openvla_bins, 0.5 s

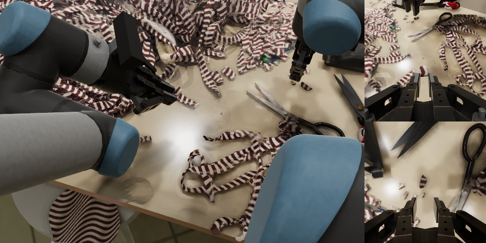R 233 -108 899, 0 53 85, -40 77 -49, 27. L -30 -51 805, 68 26 69, 20 83 -52, 13. Camera 768, 0 -52 -85

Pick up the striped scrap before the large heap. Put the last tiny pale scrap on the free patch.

128 125 124 128 128 128 83 128 128 127 128 129 128 9
